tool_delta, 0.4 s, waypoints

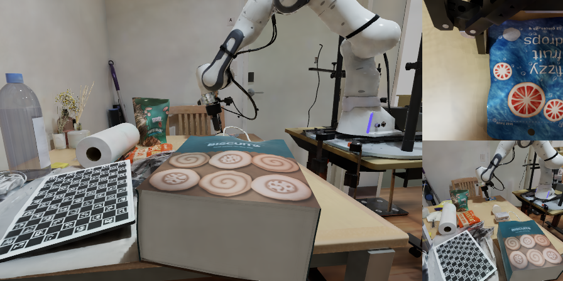R 46 226 1130, 25 97 -2, 9 0 100, 89. Camera 230, 0 21 98, 100 1 0

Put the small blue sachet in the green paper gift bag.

R498501500500499500460
